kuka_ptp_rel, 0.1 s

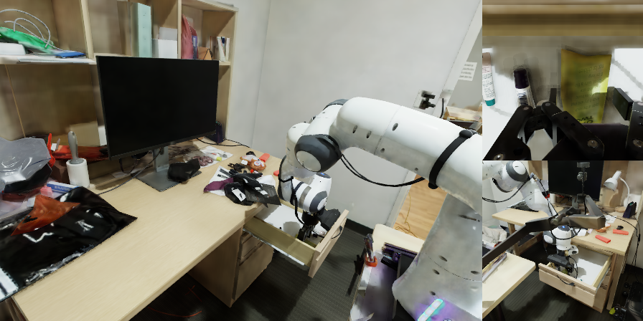R joints -5 83 -31 -97 88 149 -91, 368 -371 -193, 0 -1 -100, 7 100 -1, 72. Camera 178 585 590, 47 -78 -42, -83 -55 10

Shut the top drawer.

PTP_REL {A1 1.34, A2 -3.14, A3 -1.39, A4 -3.34, A5 -0.76, A6 -0.73, A7 -0.11}
GRIP(71.6)
